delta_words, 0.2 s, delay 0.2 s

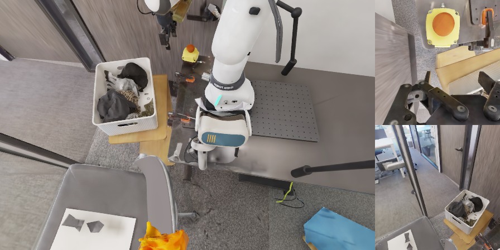R -77 627 704, 14 99 -6, -30 -2 -96, 87. Camera 935, 0 92 40, 100 0 0

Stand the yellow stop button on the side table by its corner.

R right 24 down 3 away 10 tipaway 1 cw 1 tipleft 1 open 1
